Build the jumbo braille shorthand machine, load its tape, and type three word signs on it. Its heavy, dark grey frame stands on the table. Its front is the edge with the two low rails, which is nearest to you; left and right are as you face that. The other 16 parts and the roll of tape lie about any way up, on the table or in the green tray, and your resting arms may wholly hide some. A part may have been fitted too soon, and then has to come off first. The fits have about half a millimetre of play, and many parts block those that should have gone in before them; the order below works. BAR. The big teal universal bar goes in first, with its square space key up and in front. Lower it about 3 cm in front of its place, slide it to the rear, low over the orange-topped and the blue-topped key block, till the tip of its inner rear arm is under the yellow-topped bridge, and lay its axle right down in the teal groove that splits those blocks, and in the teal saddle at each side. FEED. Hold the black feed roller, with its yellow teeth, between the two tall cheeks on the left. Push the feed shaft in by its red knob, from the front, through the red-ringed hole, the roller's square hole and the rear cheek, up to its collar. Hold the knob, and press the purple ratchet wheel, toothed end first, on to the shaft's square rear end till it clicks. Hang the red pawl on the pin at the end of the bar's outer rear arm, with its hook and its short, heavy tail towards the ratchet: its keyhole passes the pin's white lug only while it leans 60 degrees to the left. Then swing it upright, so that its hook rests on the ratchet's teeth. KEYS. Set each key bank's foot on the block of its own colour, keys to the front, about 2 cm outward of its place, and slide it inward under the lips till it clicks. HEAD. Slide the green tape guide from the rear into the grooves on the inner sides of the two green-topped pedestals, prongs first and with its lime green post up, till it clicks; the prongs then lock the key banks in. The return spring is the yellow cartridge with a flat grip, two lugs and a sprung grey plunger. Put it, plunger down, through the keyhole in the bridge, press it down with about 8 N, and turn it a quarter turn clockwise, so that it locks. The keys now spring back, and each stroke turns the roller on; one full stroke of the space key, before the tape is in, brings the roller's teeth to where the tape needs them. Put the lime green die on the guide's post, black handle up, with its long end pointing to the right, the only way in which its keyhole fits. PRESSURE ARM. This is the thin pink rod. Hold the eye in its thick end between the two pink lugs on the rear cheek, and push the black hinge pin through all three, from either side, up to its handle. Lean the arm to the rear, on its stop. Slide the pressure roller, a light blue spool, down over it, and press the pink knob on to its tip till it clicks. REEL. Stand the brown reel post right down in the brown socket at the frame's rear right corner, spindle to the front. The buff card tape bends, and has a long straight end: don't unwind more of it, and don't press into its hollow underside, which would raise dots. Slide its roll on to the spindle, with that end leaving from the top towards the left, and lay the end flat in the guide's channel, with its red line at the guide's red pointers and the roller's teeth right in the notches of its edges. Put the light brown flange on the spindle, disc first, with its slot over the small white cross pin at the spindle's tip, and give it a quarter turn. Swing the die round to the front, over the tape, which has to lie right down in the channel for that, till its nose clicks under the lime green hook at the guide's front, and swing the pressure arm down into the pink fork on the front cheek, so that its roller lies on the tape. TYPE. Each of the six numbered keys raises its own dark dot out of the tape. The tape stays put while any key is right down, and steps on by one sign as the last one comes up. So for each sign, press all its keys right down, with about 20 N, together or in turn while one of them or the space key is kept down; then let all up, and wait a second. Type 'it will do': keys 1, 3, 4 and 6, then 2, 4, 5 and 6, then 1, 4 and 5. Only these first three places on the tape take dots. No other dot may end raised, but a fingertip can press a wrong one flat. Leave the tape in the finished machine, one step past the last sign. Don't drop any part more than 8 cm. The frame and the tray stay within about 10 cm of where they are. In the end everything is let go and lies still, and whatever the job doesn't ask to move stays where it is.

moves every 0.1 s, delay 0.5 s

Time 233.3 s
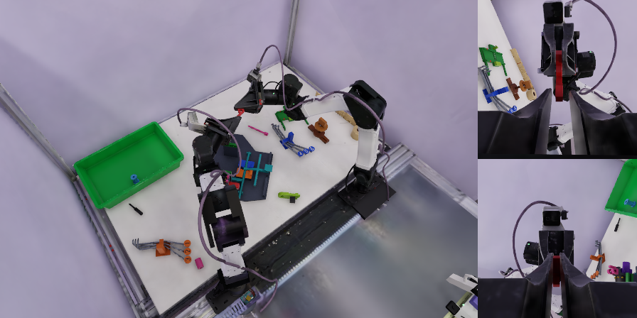C557 R495688431403481485478595523007 L498693419539489592522405479016

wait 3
R500500500500500500514
R500500500500500500509
R505500500500500500508
R510501501
R520504502 L500498499
R529503502 L500498499
R531497502 L500497499
R529493501502498503500 L501494499504500501493
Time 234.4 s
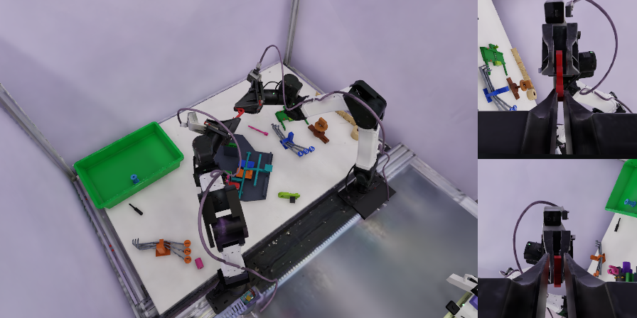C557 R495688431403481485478595523017 L498694419539490592522405480008

R531493499503496503500 L501488499503500501493
R537493496503494504500 L500485500
R543492494504495504500 L494479502501497501493
R546490491506496505500 L489471503501495502493
R536495476512496505500 L468481507500483510493
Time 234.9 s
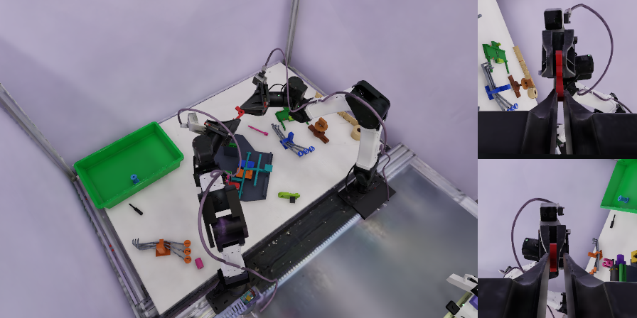C557 R501692433402484488481596521016 L498695419539492592522404482008

R524502460518496504500 L450497510498472517493
R509511440523493503500 L428522507494462523493
R500518426526491501500 L413540505489456527493
R498522420526490500500 L412554495484457528493
R498527423526491499500 L416562486480460529493
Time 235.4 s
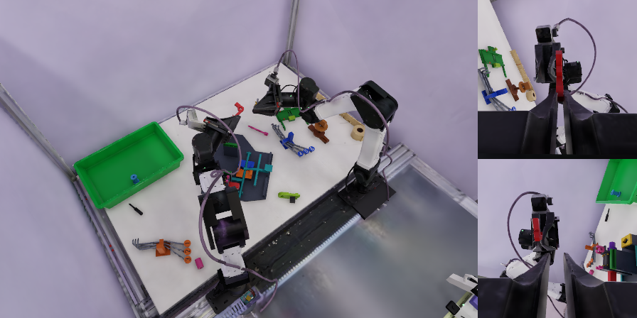C557 R513697436402485489483597520016 L498690420537489592524405479008

R502531428526493499500 L426566476478468530493
R503534432527494499500 L433565470476474531493
R504538438532497499500 L445567464475484533493
R503540444537499501500 L455568462474492535493
R499542451546503503500 L470571460475503535493
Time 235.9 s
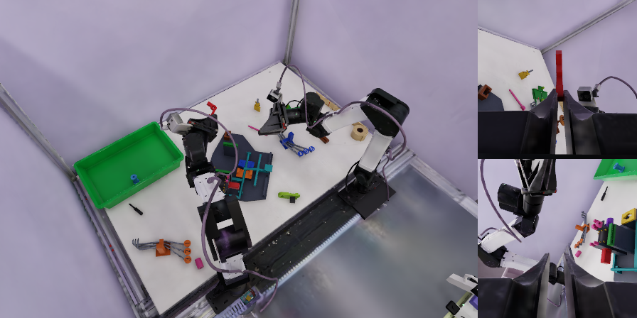C557 R516704412404489475480591537016 L474694421499497600554416498007

R494545456552507504500 L481572459476512535493
R484539465552510506500 L492570459480518529493
R476532474550513508500 L500566462484522523493
R465525494547520509500 L512559466489527520493
R455511507545526512500 L521555469492531518493
